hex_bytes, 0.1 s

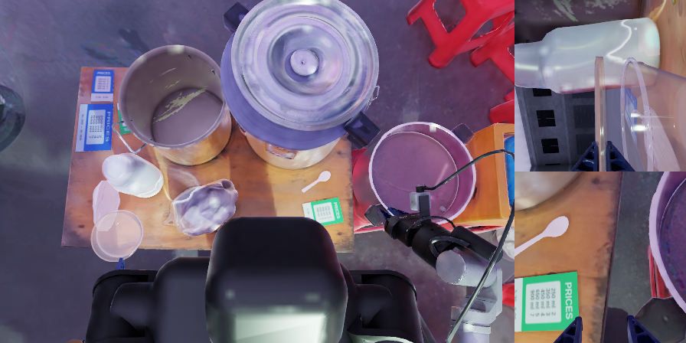R 354 989 74, -31 78 55, 95 28 14, 31. L -387 1053 -70, 15 5 99, -1 100 -5, 7. Camera 1151, 0 98 18, 100 0 0

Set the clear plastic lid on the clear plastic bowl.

800800800800800800B0C80083D7F7800800800FFF
